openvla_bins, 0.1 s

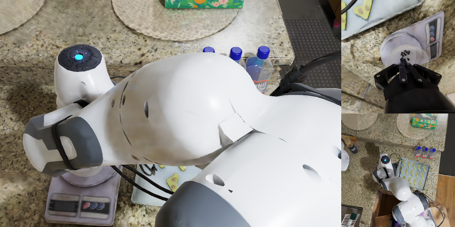R -209 93 880, -18 53 83, -47 70 -54, 5. Camera 812, 2 -60 -80

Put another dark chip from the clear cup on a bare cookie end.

129 123 119 128 128 128 1
